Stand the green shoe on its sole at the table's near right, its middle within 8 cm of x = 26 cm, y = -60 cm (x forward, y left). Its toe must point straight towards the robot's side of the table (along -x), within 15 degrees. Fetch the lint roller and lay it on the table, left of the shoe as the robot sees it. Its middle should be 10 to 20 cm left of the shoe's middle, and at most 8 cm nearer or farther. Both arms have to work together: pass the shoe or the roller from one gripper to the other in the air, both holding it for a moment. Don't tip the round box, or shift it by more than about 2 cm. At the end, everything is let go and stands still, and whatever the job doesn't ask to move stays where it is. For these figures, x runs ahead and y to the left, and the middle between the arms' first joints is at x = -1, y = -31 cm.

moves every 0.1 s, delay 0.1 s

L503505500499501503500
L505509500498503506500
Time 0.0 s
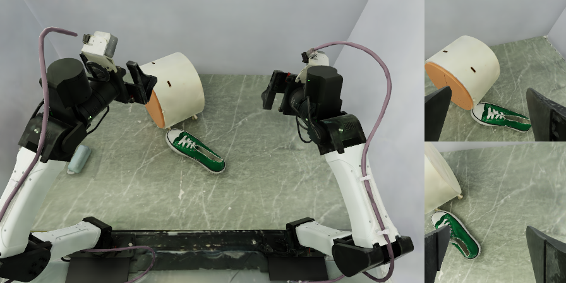C559 R548647383482542589597521510085 L459626375540512591591483462086

L513523500496507515500
L519534500495511523500
L526547499494517532500
L528553499493521537500
L529555498494525539500
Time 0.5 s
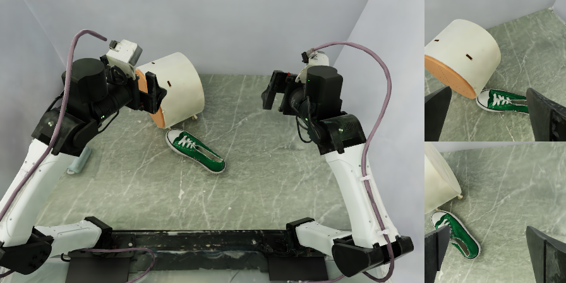C559 R548647383482542589597521510085 L465638375546528585588498453086

L529554496495528539500
L529554494496531538500
L529552494497533536500
L529551495497536534500
L530551495496538532500
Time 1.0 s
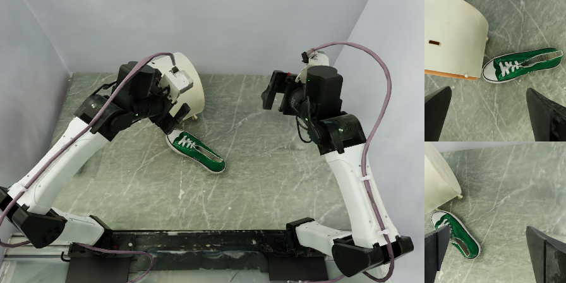C559 R548647383482542589597521510085 L476661375550559563562527426086

L531552495496540530500
L531552493495542528500
L531552492494543526500
L531551492493544524500
L531551492492546521500
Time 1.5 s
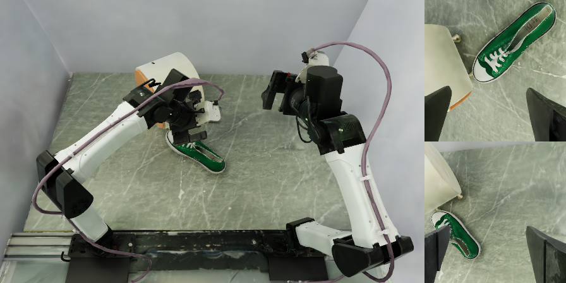C559 R548647383482542589597521510085 L487682376546582534512532406086

L531552491491547519500
L528549490490544516500
L525545489489542514500
L518531488491533510500
L512520487492526506500
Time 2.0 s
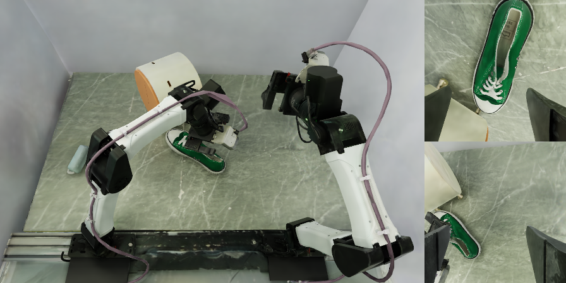C559 R548647383482542589597521510085 L498703378534594505460519410086

L504507486494517503500
L501499488495511501500
L501497490496507500500
L501498490495505500500
L501499491495504500500
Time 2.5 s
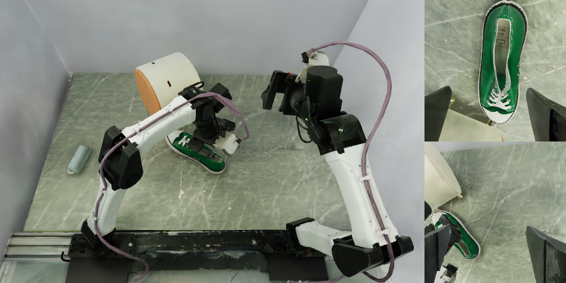C559 R548647383482542589597521510085 L501706378530595498446515417086

L501499491495504500500
L501500492496503500500
L500501493497502500500
L500501496
hold
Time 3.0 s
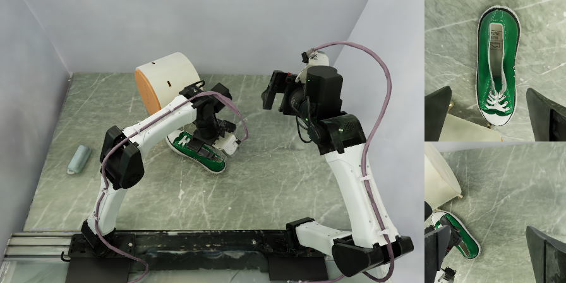C559 R548647383482542589597521510085 L501706376530595493443512419086

hold
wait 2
L495506504503498506500
L491511506505497511500
L487524511508497521500
L483534515511496529500
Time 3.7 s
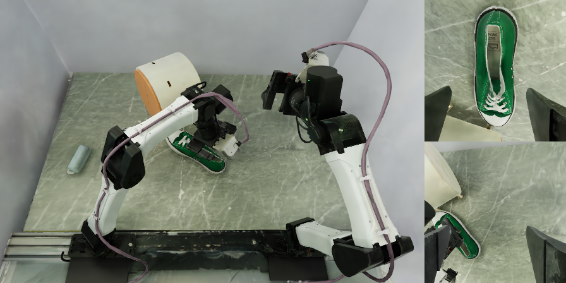C559 R548647383482542589597521510085 L501708376527596493442511419086

L484540517513495530500
L484542516514495529500
L485537515513495522500
L488531515513495516500
L489528515513495512500
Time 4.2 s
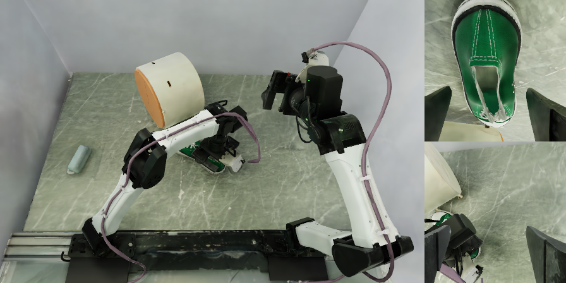C559 R548647383482542589597521510085 L500724378497600502440500420086

L488530511511496511500
L488527508509496510500
L490523505507497508500
L492513505506497506500
L493506505505497504500
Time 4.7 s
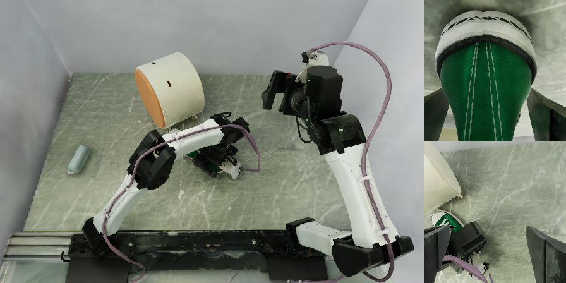C559 R548647383482542589597521510085 L498733379488599508440499420086

L493502505504497503460
L492502504504497503460
L492502503503497504460
L492502503503497504460
L492502503503497504460
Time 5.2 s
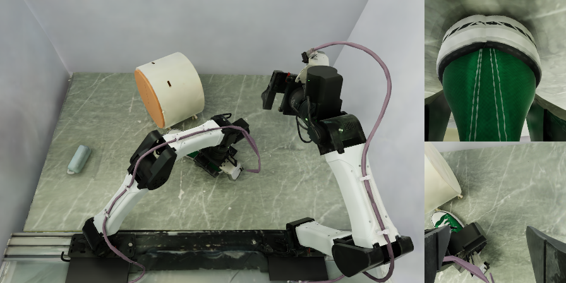C559 R548647383482542589597521510085 L498734379488599509441500420077

L495499502504498503490
L498495500504498502490
L506486495506499500490
L514476490508498497490
L520467484509494493490
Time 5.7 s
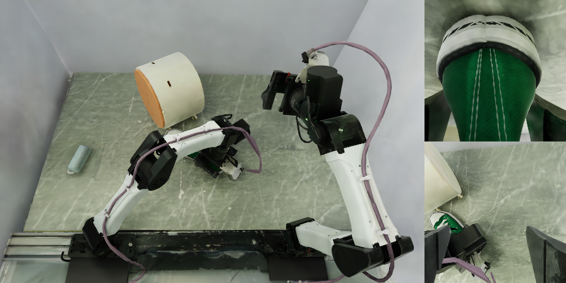C559 R548647383482542589597521510085 L498733379485598513442502418077

L525458480508489489490
L522453478506481484490
L515448482505473482490
L507444489504465480490
L501443493503460480490
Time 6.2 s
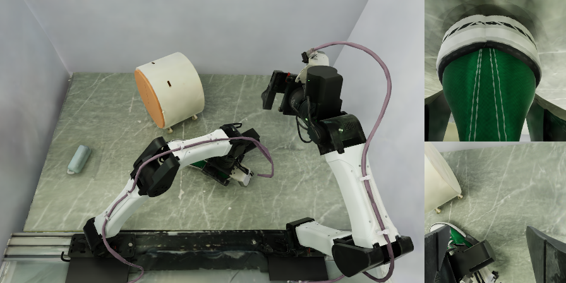C559 R548647383482542589597521510085 L504731370490599514456508411077

L499446493501458481490
L499449493499457481490
L500452492497457482490
L502454491496457482490
R498503497498500500500 L505455491495457482490
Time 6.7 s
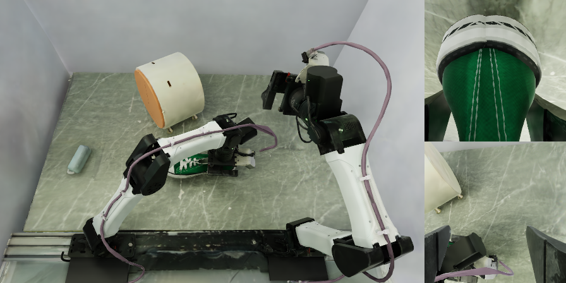C559 R548647383482542589597521510085 L504724366498600510504510401077

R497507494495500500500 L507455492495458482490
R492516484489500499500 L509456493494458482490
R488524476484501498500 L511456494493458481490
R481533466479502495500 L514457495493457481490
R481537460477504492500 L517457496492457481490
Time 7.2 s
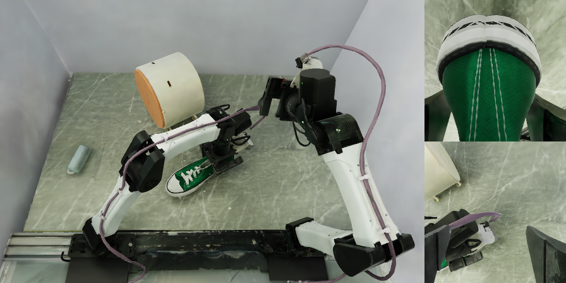C559 R545653378481551584597521509085 L505721363505600503552500414077

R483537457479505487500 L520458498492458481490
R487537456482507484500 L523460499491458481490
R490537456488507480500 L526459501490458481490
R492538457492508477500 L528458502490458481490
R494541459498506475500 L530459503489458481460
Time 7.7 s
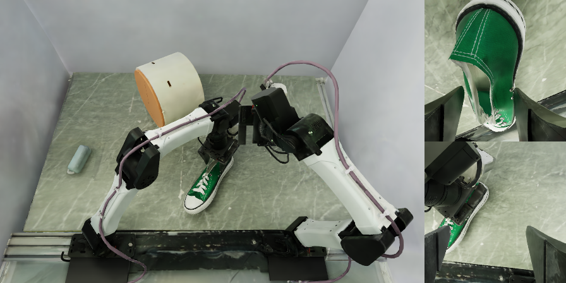C559 R533669361488573568599507510085 L510718361516599498586485451046

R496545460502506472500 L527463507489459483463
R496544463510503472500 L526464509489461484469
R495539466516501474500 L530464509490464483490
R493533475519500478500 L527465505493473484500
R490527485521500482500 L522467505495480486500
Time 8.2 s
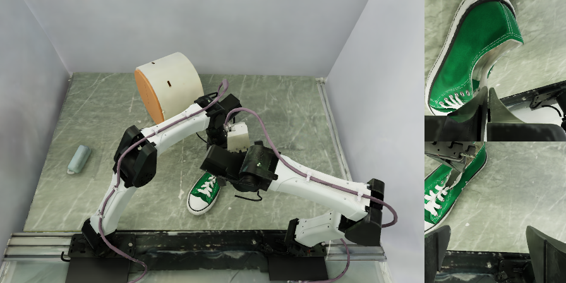C559 R523690341507571570595473518085 L518715362526596494597474501000

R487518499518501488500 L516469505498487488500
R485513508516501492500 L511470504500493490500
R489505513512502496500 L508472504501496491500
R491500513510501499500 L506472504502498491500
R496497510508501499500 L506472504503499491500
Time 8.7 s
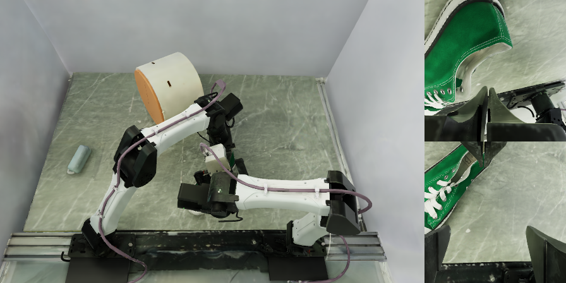C559 R517698339513563577591462515085 L520714363529596494595472512000

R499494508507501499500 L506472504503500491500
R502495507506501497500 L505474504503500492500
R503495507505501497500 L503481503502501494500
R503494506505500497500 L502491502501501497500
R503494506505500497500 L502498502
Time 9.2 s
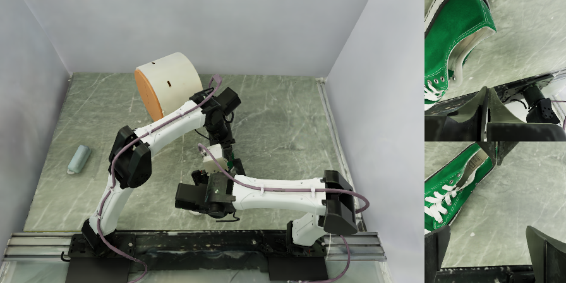C559 R516698340512561578592463514085 L521707364536593496593465513000

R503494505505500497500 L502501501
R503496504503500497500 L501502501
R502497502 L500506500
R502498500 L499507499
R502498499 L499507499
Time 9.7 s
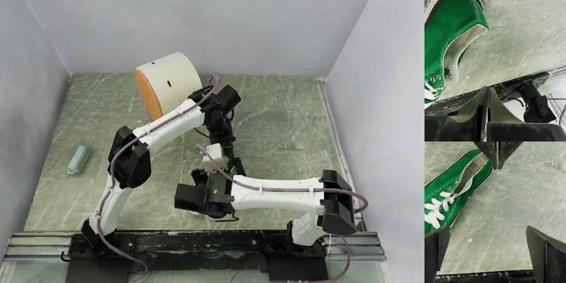C559 R516697342513557581591461513085 L522705364538593497592463512000

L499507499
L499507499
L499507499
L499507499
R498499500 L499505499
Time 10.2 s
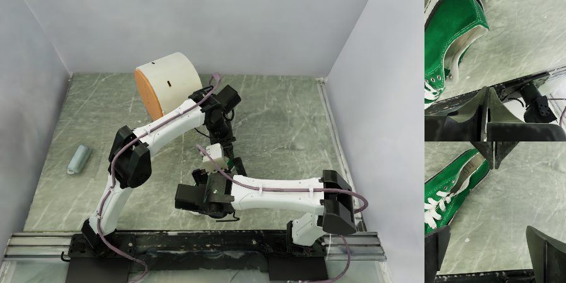C559 R517697342514557581591459513085 L522706364537593496592464512000

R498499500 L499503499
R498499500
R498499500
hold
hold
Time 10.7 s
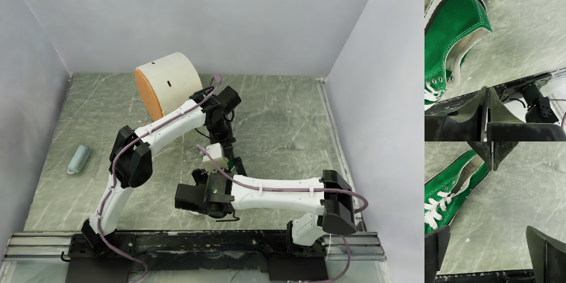C559 R516697342514557581591460513085 L522707364536593496593464512000

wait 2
L494496500501500500540
L489492501502501501540
L473481503505502502540
L458469506507504502540
L438456509510505503540
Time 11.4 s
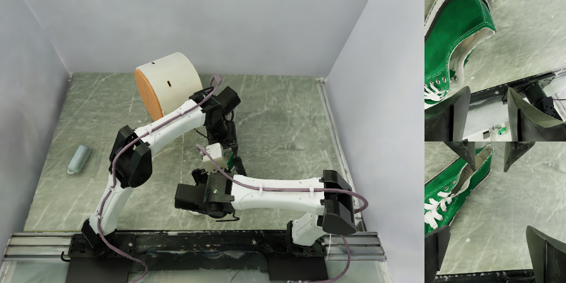C559 R516697342514557581591460513085 L520707364535594495593466510048

L426445511512506503527
L417446508513507505505
L413455503511508507500
R500502501498502502500 L410469499508508509500
R499503503495505503500 L409479499506508510500
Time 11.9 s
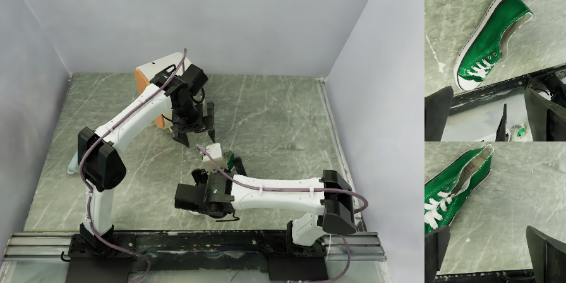C559 R516697342514557581591460513085 L494690369532594506595467501082

R498507508489511506500 L408488499504508511500
R498510513483518508500 L409493500504508511500
R498517517477524511500 L410499499503507510500
R498522517472527513500 L411504499502507510500
R498525515470529516500 L412509499500507509500
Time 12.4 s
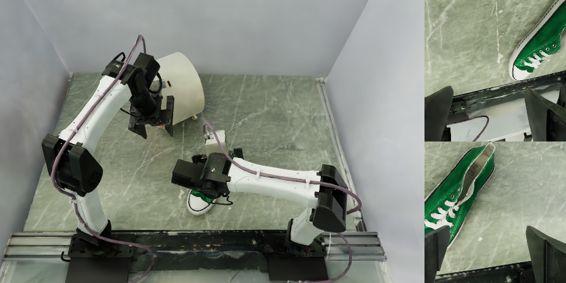C559 R515698348520570569596471501085 L460687372523597509597478496082

R497525512469531519500 L413513501500507509500
R494525510469531521500 L415519500499507509500
R492524509469532523500 L417522500499508509500
R491525509471531524500 L419525502498508509500
R489526509473530524500 L421529505498509510500
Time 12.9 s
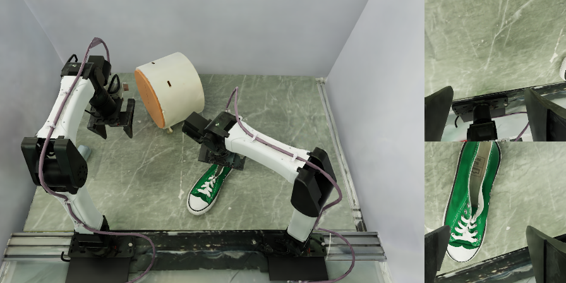C559 R515704359520592533595490469085 L427693374514599506599486495082

R487527507478524521500 L421536506497509510500
R484528508483520518500 L421542505495509510500
R484524506489512513500 L427541503495509509500
R487522503493508509500 L432536503496509509500
R492517499495504505500 L450527501497508508500
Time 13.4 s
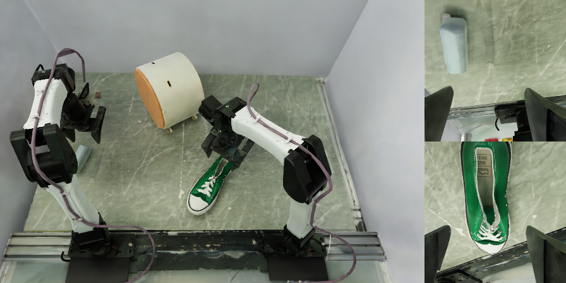C559 R513712364506599510585500447085 L398705376505600502599496490082

R497514497495503502500 L464520500498507506500
R501513495495503500500 L480512500498505504500
R503513494495503499500 L489508499498503502500
R503512494495503499500 L494506497
R503512494495503499500 L496505497
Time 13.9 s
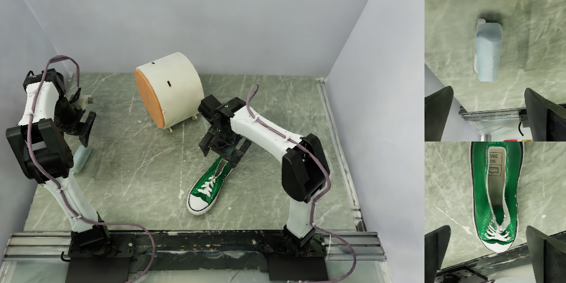C559 R510713365503600509584503446085 L388711377500600501599500483082

R504511495496503499500 L496503497
R504509496497502499500 L496503497
R502504498 L497503497
L498503498
L499503498
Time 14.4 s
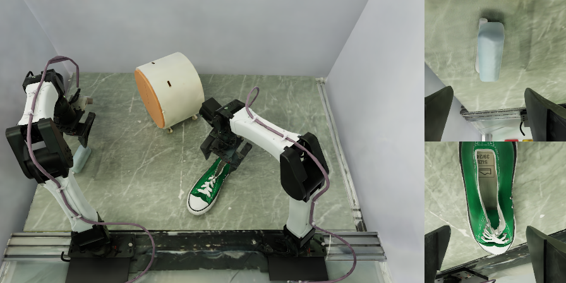C559 R511716364504600505583500444085 L387711377499600500599501483082

L500502499
hold
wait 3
R497503499498499503500 L500504499498501501500
R494507499496498505500 L499509499497501502500
R492518498492498508500 L499520500493503503500
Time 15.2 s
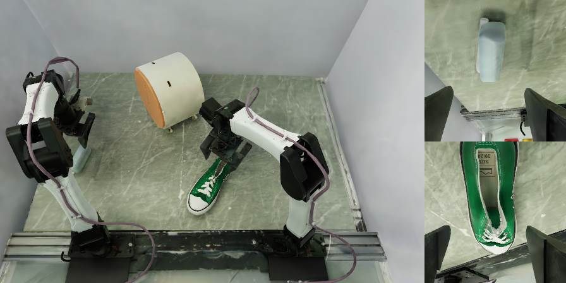C559 R511716364502600505583501444085 L386712377499600499599501483082

R492528497488497510500 L500529502490504503500
R494534496488497508500 L501534503489505503500
R495533497490497507500 L502535504489505503500
R495527498494497506500 L503528505493505503500
R495522499497497505500 L503523505495504503500
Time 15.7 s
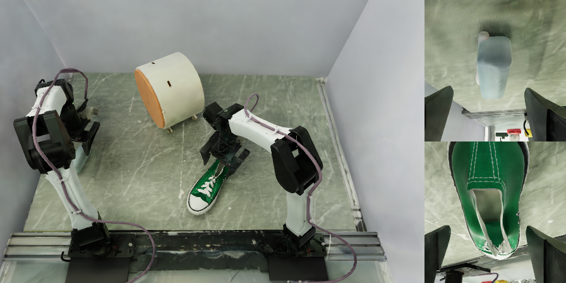C559 R510727363496600493582499443085 L386724376497599485598500481082

R497520499498497504500 L502519503497502503500
R498520499498498503500 L502518501497502502500
R499517498498498502500 L503515500497501501500
R500513498498498502500 L503512500
R500507499 L503506501499501501483
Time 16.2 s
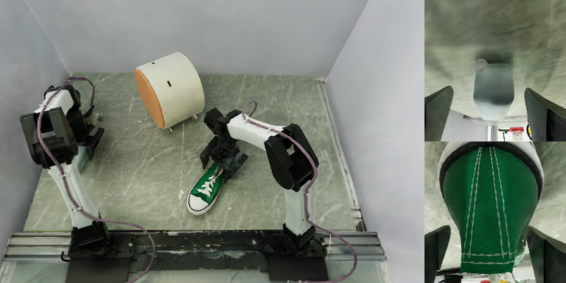C559 R509734362493599490583500444085 L385732376495598480598500479082

R501503499 L504502501500501501483
R501502499 L504499501500501501487
R502502498 L504499501
R502502497499498500460 L504498501499501501460
R502502497499498500460 L504498501499501501460
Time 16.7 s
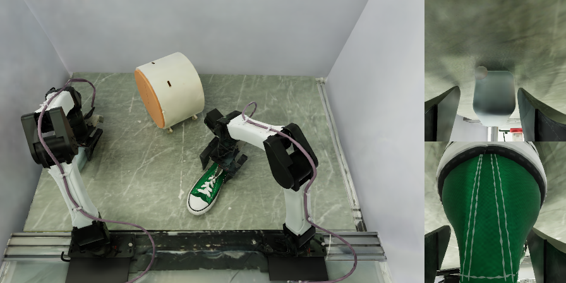C559 R509735362492599489583500444081 L385734376495598480598501479060

R500501500499499500460 L504498501499501500460
R500501500500499500460 L502498500500500500461
R499501500500499500460 L500498499500499500461
L500498499500499500461
L500498499
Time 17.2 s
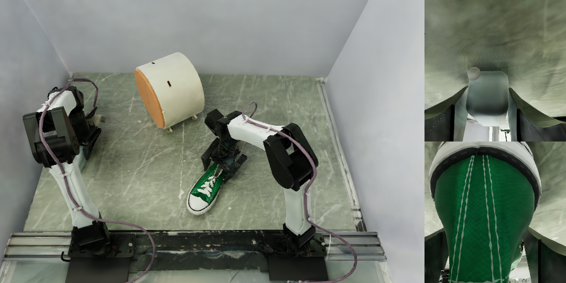C559 R509735362492599489583500445077 L386734377494598480597501477040

L500498499
L500498499
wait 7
R501498501 L501495500
R502496501 L502492499
R504490502 L508481497
R506485502500498500490 L513471495501499500490
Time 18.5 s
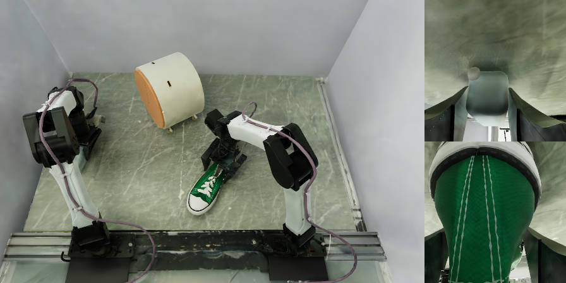C559 R509735362492599489583500445077 L387733376495597478598500478040

R514480506500496501490 L528459492502496500490
R522476510500495501490 L540450490504493500490
R533475515500493500490 L555449485505488500490
R540475517500490501490 L566453478504484498490
R544476517501487501490 L574461470502481497490
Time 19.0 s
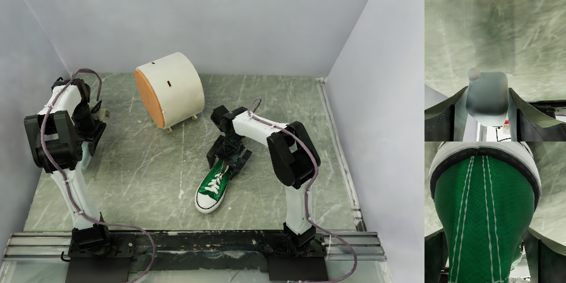C559 R516734365494599488587500451077 L398720373493598481598503483040

R547478516500485501490 L576466469501480496490
R548479515500484501490 L577469467502479497490
R549480514500484501490 L577470466502479497490
R550483512500483501490 L577472465503479497490
R551486509499483500490 L577474464503479496490
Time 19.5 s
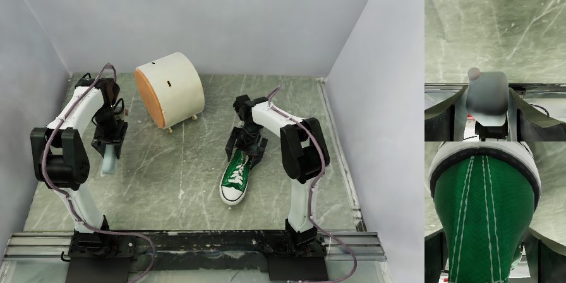C559 R533732373495599488594501465077 L426707363497599484600503500040

R551487508499483500490 L578479465502479496490
R551487508499482500490 L578483466501479495490
R548488507500483500490 L580490473500479494490
R545489506500484500490 L582495478500478493490
R535492503500487499490 L583502488499479493490
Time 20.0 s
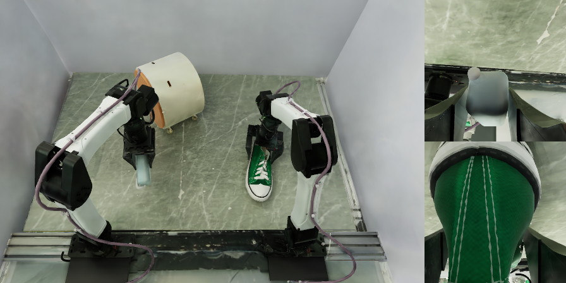C559 R552733377496599486599502484077 L455699350501599488599501516040

R527495503500490499490 L586507499500480492490
R517497502500494499490 L589515512500481490490
R512498503501496500490 L591522520500482490490
R510498503 L584525522500485490490
R510499503 L578524522501487489490
